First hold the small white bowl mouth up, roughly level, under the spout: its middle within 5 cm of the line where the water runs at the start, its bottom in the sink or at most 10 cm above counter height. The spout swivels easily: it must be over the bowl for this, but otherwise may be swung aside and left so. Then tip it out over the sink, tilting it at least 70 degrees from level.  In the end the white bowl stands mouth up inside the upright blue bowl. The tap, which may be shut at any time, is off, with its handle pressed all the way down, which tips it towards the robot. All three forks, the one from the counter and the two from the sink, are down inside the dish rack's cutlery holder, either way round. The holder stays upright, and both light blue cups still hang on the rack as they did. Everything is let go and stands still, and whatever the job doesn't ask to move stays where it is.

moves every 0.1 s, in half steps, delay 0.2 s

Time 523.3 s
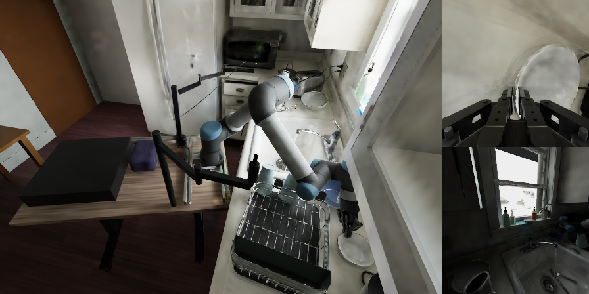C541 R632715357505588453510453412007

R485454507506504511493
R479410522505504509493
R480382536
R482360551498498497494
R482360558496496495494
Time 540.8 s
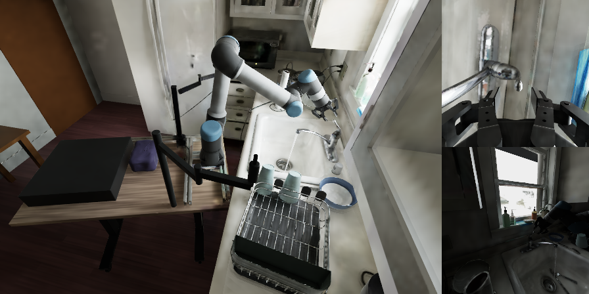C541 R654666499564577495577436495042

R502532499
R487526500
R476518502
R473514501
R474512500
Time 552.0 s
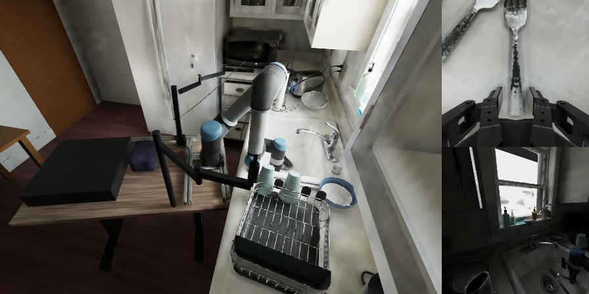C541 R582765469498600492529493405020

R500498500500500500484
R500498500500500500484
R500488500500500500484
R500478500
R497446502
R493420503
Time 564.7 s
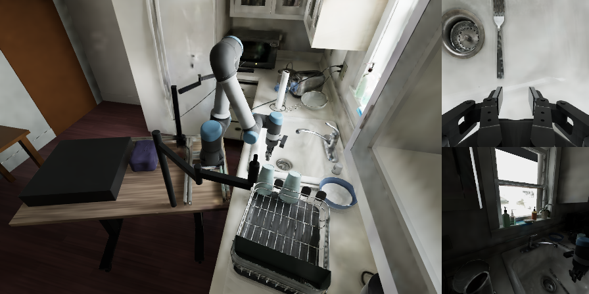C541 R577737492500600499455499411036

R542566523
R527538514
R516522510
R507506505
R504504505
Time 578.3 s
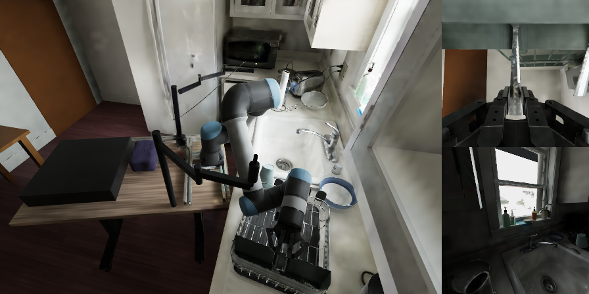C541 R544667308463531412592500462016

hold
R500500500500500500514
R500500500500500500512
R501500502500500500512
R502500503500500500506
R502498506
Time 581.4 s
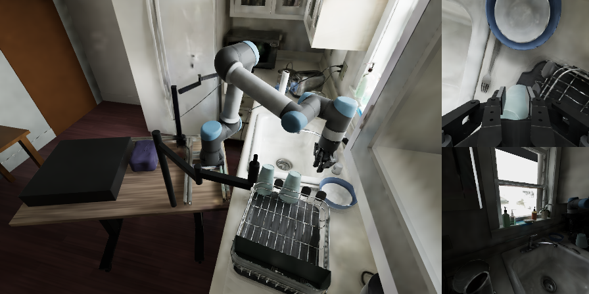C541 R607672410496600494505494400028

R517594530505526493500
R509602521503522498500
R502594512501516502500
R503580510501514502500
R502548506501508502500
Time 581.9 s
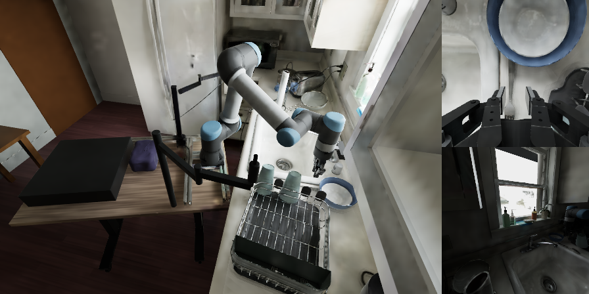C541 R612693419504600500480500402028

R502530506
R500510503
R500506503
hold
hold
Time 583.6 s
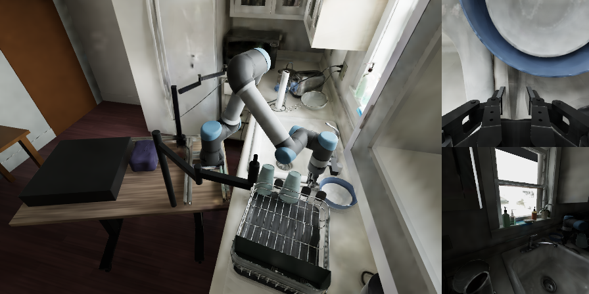C541 R612716421500600500476500403028

R498504501
hold
hold
hold
hold
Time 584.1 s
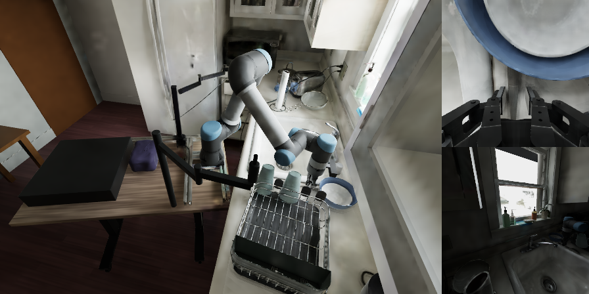C541 R612718421500600500476500403028

R500502500
hold
R500504500
hold
R500504500
R500504500
R500506500
R500506500
R500506500
R500504500
R500504500
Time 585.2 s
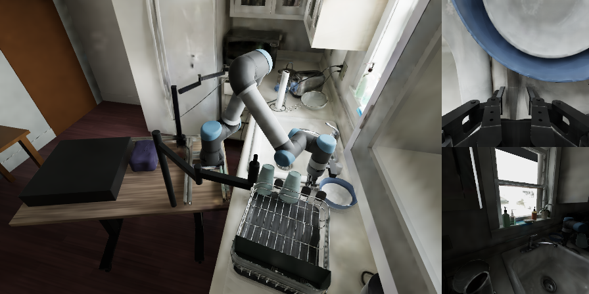C541 R612719421500600500477500403028

R500504500
R500506500
R500506500
R500504500
R500500500
hold
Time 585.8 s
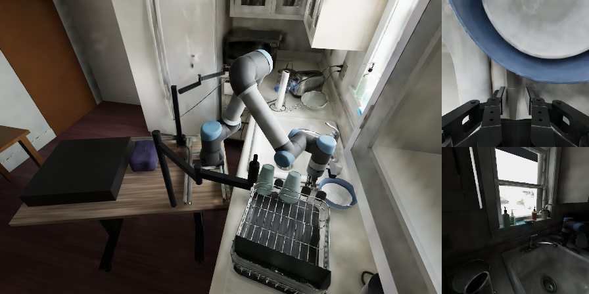C541 R612720421500600500477500403028

R500498500
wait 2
R500496500
R500494500500500500472
R500494500500500500472
R502496499500500500473
R502496499499500498486
R502496499499500498486
R500498500500500500486
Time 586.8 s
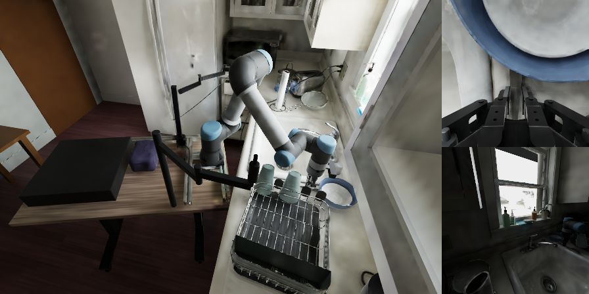C541 R611719421500600501477501403014

hold
hold
hold
hold
R495498504
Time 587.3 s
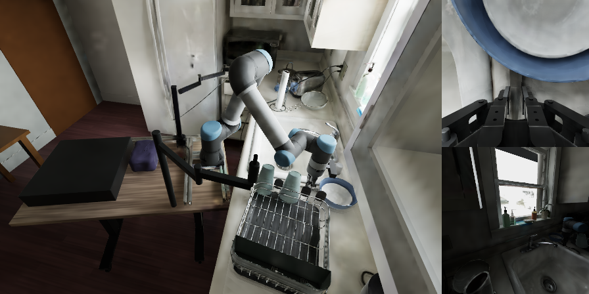C541 R612719421500600500477500403014

R488494507
R479474522497500500490
R476456534493500501490
R474436544491502502490
R476428547491502502490
R478410540496512501490
R481396533497522500490
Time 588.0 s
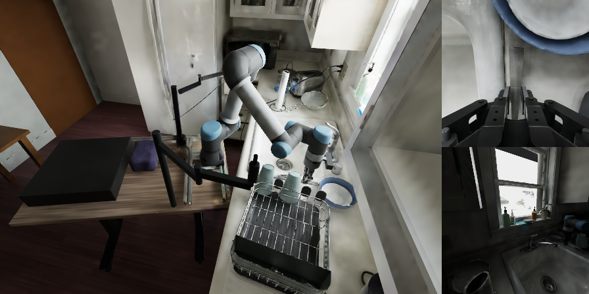C541 R607711427499600497476497403014

R485372520500538500490
R487358513502548499490
R491348505503554498490
R490350500503554495490
R483364482498552491490
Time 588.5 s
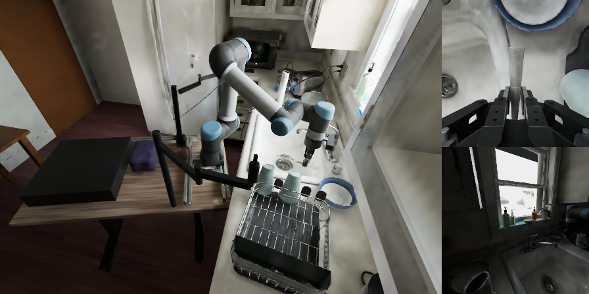C541 R603681433498600497450496414014

R475378469491550489490
R461406439478548485490
R451424416468544482490
R439450388457542478490
R431462376451538477490
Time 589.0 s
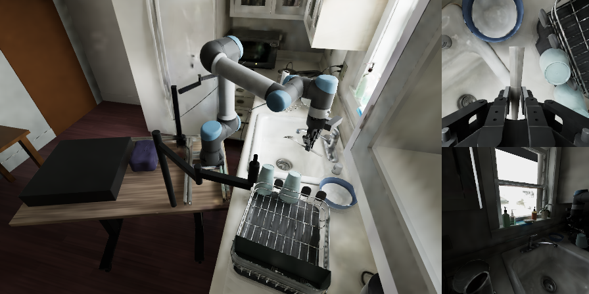C541 R598658426504599489423496436014

R425472368446538477490
R424472366446538477490
R423474365446538477490
R423474365446538477490
R423474365446538477490
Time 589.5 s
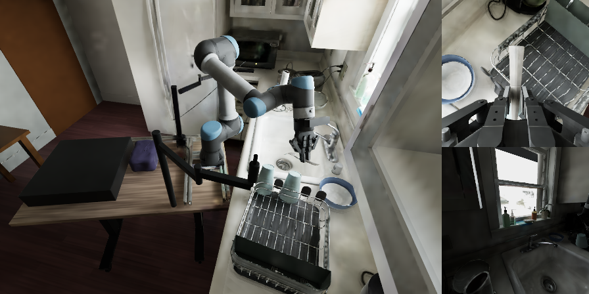C541 R582649394512583445405493468014

R424476366446538477490
R427478374450536479490
R428480381451536480490
R442484405462528484490
R454490424470522488490
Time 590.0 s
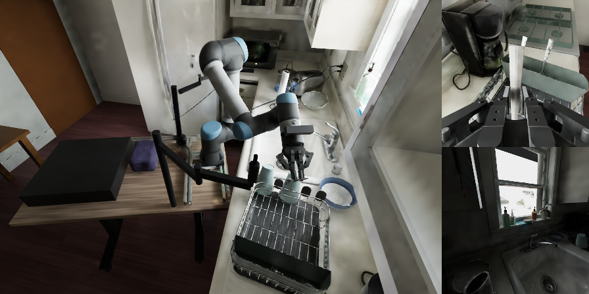C541 R567643368505554416400502495014

R473496457484512492490
R484500474491508495490
R493500491
R495502494
R496500498
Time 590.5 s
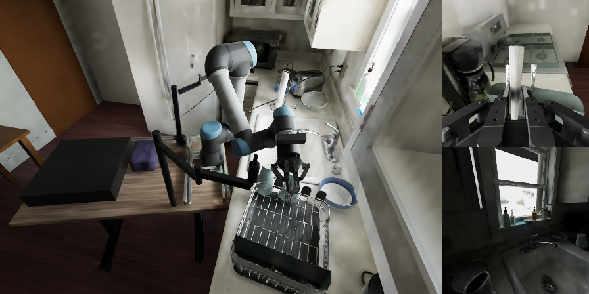C541 R559641355497538407401510507014

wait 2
R499500493498502501490
R500500487
R501500463494508505490
R503500443488514507490
R505500417480520511490
R506500405479522512490
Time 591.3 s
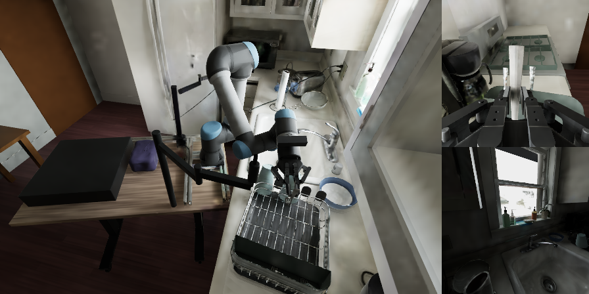C541 R559641349492534406401508512014

R509500398480524513490
R509500398480524513490
R508502401480524511490
R508504404480522511490
R504516418488518507490
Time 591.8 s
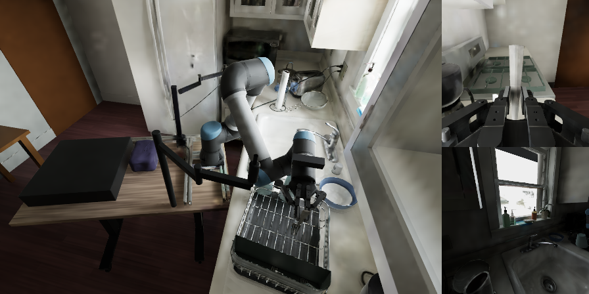C541 R560641327472517406404502529014

R501526430495512507490
R494540448506506501490
R491548456509502498490
R489554468513500494490
R490556472513500494490
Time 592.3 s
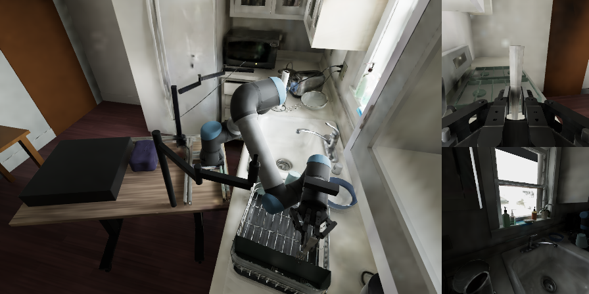C541 R560646312463512408407500538014

R493556482513500494490
R494558487513500494490
R495558491513500494490
R495560491513500494490
R495560491515500496490
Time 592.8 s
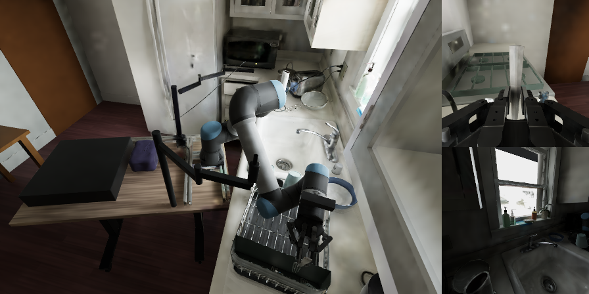C541 R558657308463523410407500538014

R495560491515500496490
R495554491515500496490
R497550493512500496490
R499534496507500497490
R499524498
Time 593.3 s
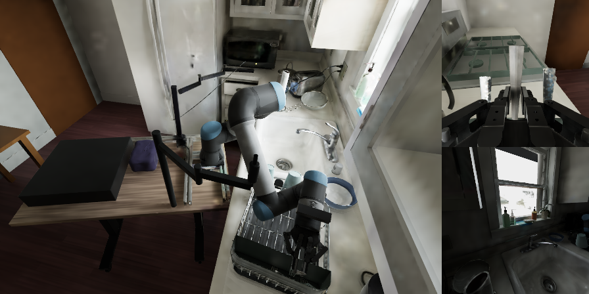C541 R557670305465534413407500538014

R497512500
R497510500
R500506500
R500506500
R500504500
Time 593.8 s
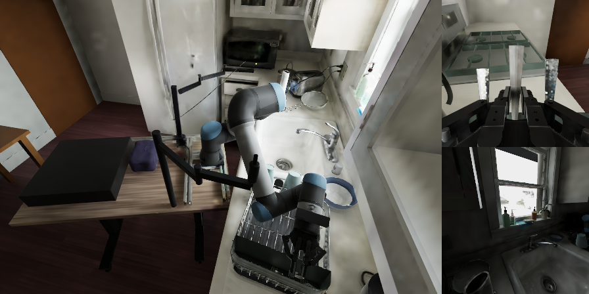C541 R557672305465536413407500538014

hold
hold
hold
R500502500500500500514
R501500502500500500514
R501500502500500500514
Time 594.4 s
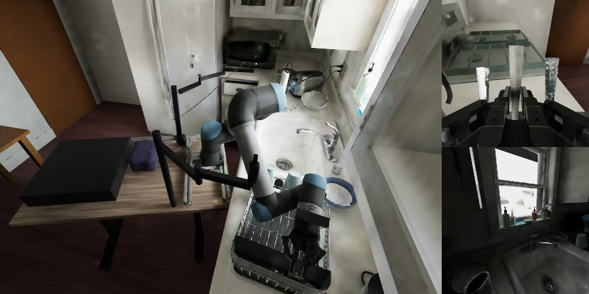C541 R557673305465536414407500538014

R501498504500500500507
R502496506
R503494507
R513480526
R519466543
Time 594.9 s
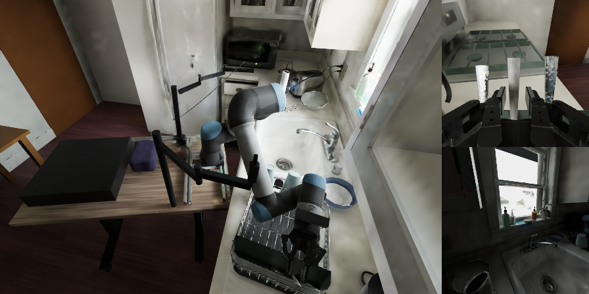C541 R557673306465536414407500538028

R531454570502500499540
R536450584506500498540
R548450608512500496540
R553452621517500492540
R554456626518500491532
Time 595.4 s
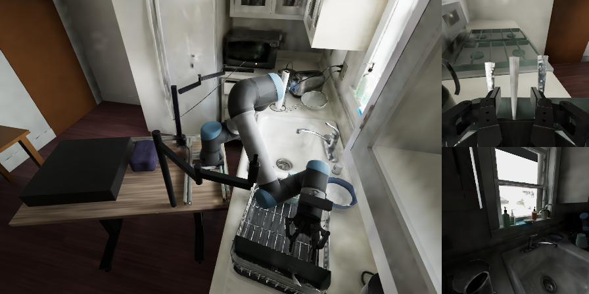C541 R562667318465539415408499538047

R550458621517500492519
R539464597512500493507
R531470577509500495500
R519480543505500496500
R513488526
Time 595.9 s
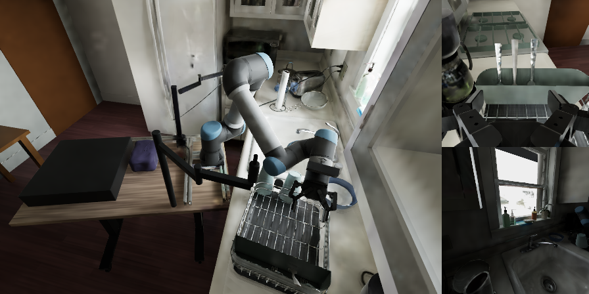C541 R572659343467551421408499538085

R505492509
R502492506
R501492504
R502494503
R502494503
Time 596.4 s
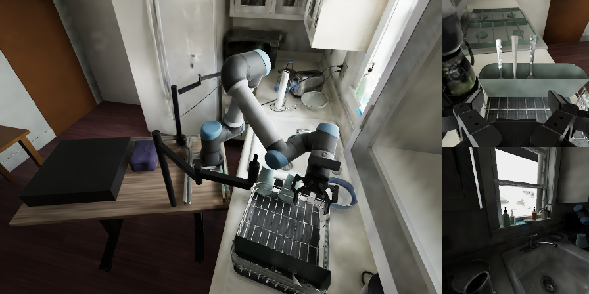C541 R574657347467553422408500538085

R501496502
hold
hold
hold
hold
hold
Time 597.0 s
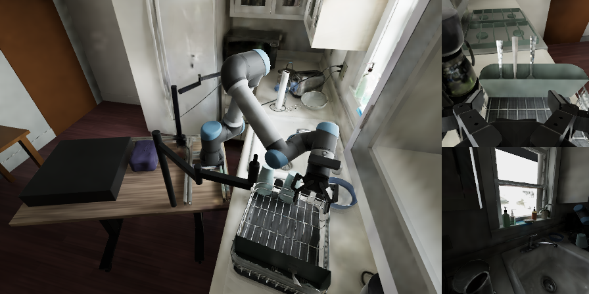C541 R574657348468553422408500538085

hold
hold
hold
hold
hold
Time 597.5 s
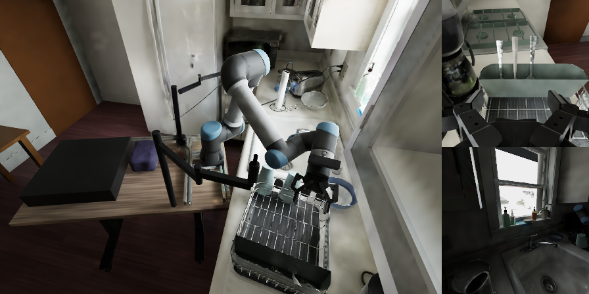C541 R574657348468553422408500538085

hold
hold
hold
hold
hold
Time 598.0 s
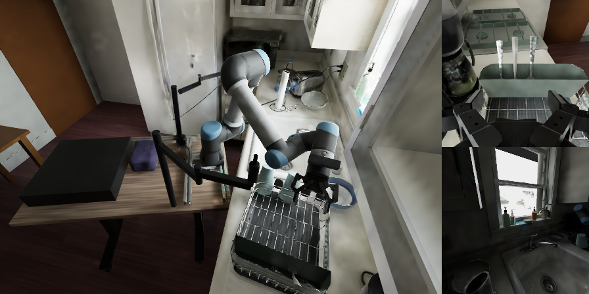C541 R574657348468553422408500538085

done
